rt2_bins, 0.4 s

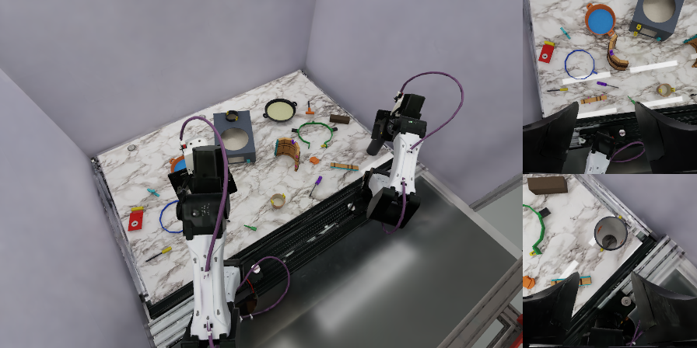R 118 -438 174, 48 -52 -71, -71 -70 3, 77. L 184 252 327, 75 -9 -65, -11 -99 0, 84. Camera -183 311 940, 45 -29 -85, -54 -84 0

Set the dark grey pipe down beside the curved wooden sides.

0 126 122 124 128 128 125 23 128 128 128 128 128 128 0
